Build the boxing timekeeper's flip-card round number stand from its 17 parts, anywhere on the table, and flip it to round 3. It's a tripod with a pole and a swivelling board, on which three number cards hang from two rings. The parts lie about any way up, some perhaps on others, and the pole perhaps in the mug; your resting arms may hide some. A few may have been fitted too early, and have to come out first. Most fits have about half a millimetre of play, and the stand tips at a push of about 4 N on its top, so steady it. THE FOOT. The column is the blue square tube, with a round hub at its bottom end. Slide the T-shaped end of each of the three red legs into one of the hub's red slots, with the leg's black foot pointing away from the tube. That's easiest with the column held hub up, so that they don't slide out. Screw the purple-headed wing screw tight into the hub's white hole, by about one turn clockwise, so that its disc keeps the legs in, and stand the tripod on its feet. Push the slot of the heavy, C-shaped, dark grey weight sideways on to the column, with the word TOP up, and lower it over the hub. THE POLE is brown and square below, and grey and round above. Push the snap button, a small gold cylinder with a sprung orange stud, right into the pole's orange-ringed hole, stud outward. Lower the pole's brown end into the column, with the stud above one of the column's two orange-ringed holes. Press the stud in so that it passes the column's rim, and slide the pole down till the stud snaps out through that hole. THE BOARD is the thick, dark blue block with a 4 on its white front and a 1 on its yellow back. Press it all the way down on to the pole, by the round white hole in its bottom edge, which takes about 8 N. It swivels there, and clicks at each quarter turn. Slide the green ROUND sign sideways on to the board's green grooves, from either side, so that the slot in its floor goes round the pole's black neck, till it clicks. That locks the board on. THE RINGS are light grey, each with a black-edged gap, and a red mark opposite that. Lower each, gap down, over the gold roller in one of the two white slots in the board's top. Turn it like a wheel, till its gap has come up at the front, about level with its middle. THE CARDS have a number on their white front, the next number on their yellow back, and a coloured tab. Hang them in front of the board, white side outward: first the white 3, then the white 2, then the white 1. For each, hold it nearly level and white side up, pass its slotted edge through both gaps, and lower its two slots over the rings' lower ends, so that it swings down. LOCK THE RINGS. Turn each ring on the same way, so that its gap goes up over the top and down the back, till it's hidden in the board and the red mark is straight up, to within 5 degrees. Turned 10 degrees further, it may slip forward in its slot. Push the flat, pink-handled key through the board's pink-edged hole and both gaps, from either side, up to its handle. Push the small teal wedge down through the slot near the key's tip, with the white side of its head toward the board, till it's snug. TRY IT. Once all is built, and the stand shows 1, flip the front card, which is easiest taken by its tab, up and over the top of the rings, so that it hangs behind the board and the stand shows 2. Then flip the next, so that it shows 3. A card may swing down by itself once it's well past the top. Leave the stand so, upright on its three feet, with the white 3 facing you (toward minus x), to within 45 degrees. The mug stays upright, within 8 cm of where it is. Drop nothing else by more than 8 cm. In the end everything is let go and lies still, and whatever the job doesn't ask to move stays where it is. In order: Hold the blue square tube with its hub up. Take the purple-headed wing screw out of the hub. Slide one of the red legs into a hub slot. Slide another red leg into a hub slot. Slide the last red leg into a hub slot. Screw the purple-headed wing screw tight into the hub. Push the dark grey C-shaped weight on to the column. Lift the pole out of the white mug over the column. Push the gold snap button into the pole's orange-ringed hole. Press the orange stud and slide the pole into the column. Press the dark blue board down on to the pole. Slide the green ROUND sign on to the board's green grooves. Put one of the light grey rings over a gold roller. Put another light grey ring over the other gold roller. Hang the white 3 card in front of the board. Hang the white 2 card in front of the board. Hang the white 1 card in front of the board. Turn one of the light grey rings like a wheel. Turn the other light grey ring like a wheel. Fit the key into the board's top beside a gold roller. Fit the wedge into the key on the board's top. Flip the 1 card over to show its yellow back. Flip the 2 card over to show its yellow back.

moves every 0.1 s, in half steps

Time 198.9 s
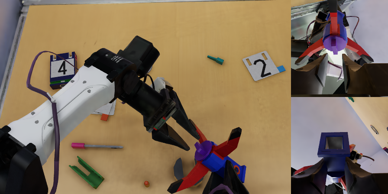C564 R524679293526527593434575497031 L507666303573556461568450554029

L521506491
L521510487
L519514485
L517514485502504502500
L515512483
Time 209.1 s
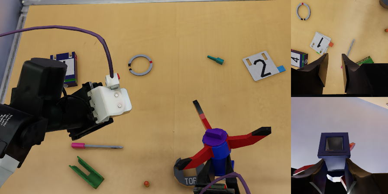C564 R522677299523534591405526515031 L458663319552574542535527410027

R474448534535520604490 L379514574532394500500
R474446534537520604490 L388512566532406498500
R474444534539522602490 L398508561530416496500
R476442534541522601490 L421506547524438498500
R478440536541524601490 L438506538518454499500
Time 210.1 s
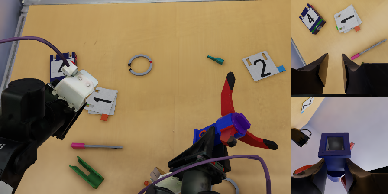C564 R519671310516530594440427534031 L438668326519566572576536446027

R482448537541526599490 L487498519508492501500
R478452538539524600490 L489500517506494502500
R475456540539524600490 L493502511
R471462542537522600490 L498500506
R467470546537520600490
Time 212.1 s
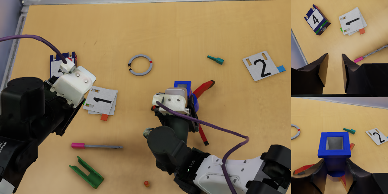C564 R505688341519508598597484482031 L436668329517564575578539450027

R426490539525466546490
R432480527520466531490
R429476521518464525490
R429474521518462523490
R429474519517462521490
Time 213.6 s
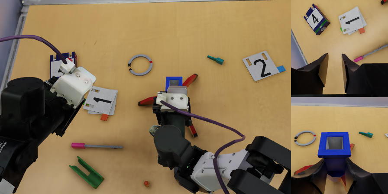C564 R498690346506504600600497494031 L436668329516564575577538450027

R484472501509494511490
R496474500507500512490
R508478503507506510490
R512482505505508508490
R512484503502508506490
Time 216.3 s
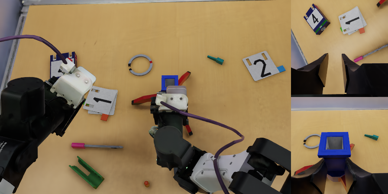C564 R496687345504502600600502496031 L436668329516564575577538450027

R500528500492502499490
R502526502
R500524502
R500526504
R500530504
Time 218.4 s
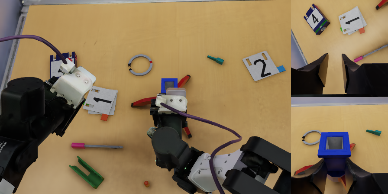C564 R496691346504503600600503496031 L436668329516564575577538450027

R504510500498500496518
R504510498498500496518
R504510498498500496516
R506524494493500488500
R505530492491498485500
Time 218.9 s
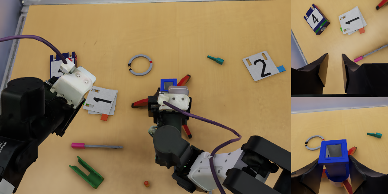C564 R496688347505500600600508495048 L436668329516564575577538450027

R505530492491498485500
R503530492491498487500
R504526470493500488500
R502520448493502492500
R505520427494502494537
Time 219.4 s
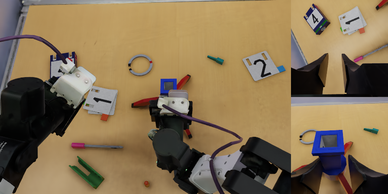C564 R497693343506504600600502494053 L436668329516564575577538450027

R496512416494500496537
R502500410490496501527
R512488411486496505500
R516480413486496507500
R518480413482494507500
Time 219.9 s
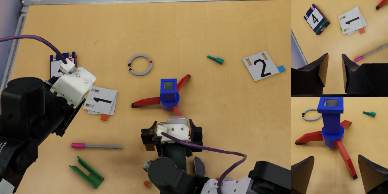C564 R497695326501513599600498499084 L436668329516564575577538450027

R522492408478492505500
R525502424480494501500
R529500426478496501500
R531502424476496500500
R536502413474494498500
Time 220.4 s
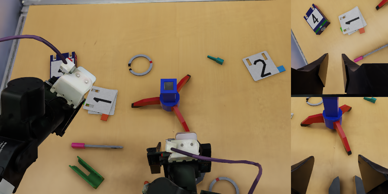C564 R500693312495525597600500505084 L436668329516564575577538450027

R538500409472494498500
R540506409470496498500
R544514411468498494500
R534514415468500496500
R523506424472500500500
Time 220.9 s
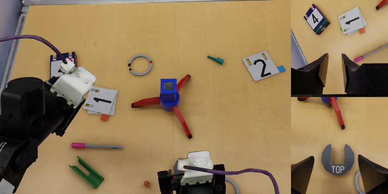C564 R505694296492541591600500509084 L436668329516564575577538450027

R514498441478502503500
R507506459482502503500
R500512476486502505500
R491514487490500505500
R487512489492500507500
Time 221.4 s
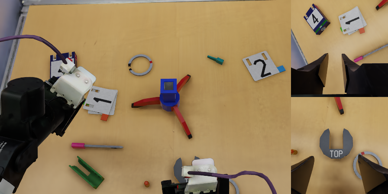C564 R506696290492549587600501508084 L436668329516564575577538450027

R490512497
R492512503498500502500
R497510508
R499512512502502500500
R501512512
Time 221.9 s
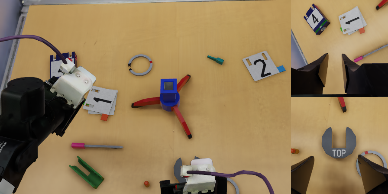C564 R505698290491550586600503508084 L436668329516564575577538450027

R505512510
R504510506
R504506504
R506506504
R506506504
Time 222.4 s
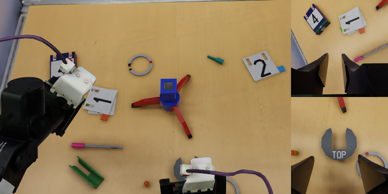C564 R505699290492550586600503508084 L436668329516564575577538450027

R506506502
R502504502
hold
hold
hold
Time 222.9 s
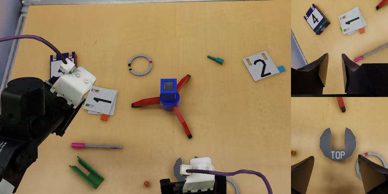C564 R505699291492550586600502508084 L436668329516564575577538450027

hold
R495510516
R490518529500498502500
R486522533
R486524527
R481518519498496506500
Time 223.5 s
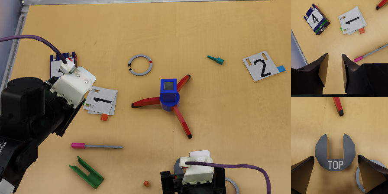C564 R506703296494549587600500507084 L436668329516564575577538450027

R485518513498496506500
R487512509
R490510507498498502500
R492510505
R496514504
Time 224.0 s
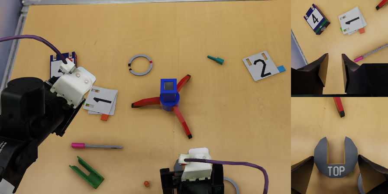C564 R506706298494549587600500507084 L436668329516564575577538450027

R498514506496500500500
R500514504
R496508502
R492504501
R494502498
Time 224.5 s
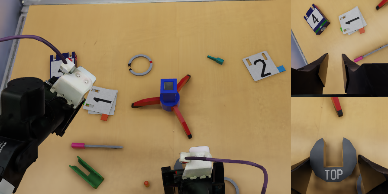C564 R506708299495550587600500506084 L436668329516564575577538450027

R494502498
R494502498
R494502496
R494502498
R496502498
hold
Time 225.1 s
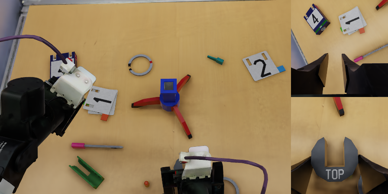C564 R506708299494551586600500507084 L436668329516564575577538450027

hold
hold
hold
R500498500500500500477
R500498500500500500477
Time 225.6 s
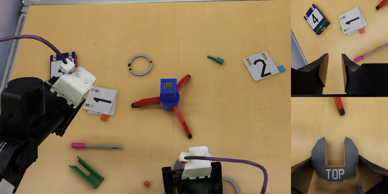C564 R506708298494551586600501507077 L436668329516564575577538450027

R500498500502500500483
R500498500502500498487
R500498500502500500487
R500498500502500500487
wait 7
R510482499500500494490
R520466497497500488490
R511438507497502488490
R499412518497502490490
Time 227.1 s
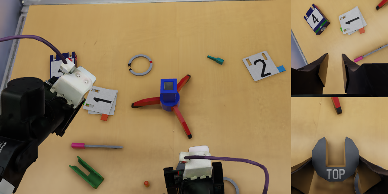C564 R508708298496554584600495508076 L436668329516564575577538450027

R466394560502508500490
R435378603509514513490
R419380636515518521490
R416398648517516521490
R439426628513510517490
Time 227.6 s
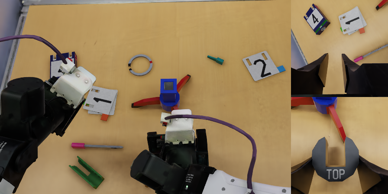C564 R500697316505554584600493499076 L436668329516564575577538450027

R453438611513506515490
R464436591513506519490
R465428581517506521490
R460422561518504525490
R457418547520502527490
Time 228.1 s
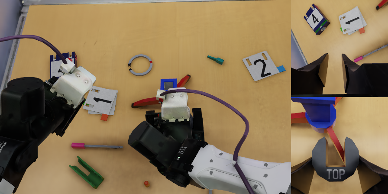C564 R501700326510557582599489496076 L436668329516564575577538450027

R458418537520502527490
R458420535520502527490
R458418535520502527490
R458418535520502527490
R462422533520502525490
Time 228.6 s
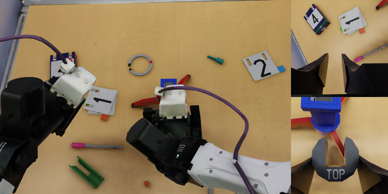C564 R498697328507555583600492496076 L436668329516564575577538450027

R472436526517502521490
R483452515513502515490
R496468506509502507490
R504474502504502504490
R504480502
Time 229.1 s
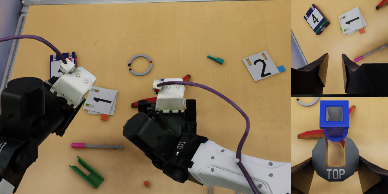C564 R495692331503551586600500496076 L436668329516564575577538450027

R504486502
R504496500
R504502500
R506504500
R506504500
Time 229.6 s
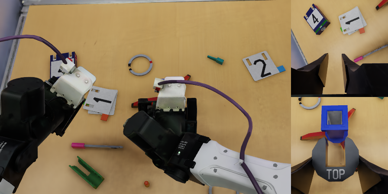C564 R495690331503550586600502496076 L436668329516564575577538450027

R504504500
R504506500
R504506500
R502506500
R502506500
R502504500
R500504500
R499502508
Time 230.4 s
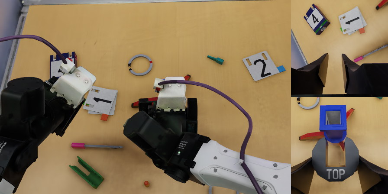C564 R495690331504550586600501496076 L436668329516564575577538450027

R497500516
R498500524
R498504528
R496512526
R498520530
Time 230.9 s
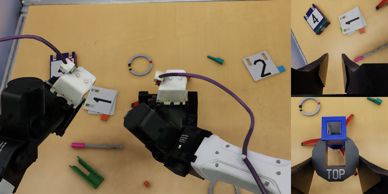C564 R495687334504549587600502495076 L436668329516564575577538450027

R498522534
R499520538
R501520540
R499522538
R498522528
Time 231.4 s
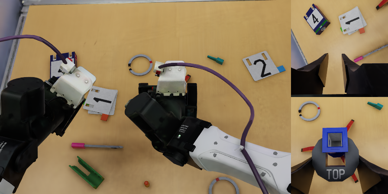C564 R496687339504550587600502494076 L436668329516564575577538450027

R498520528
R498520526
R498520528
R498520530
R498520532
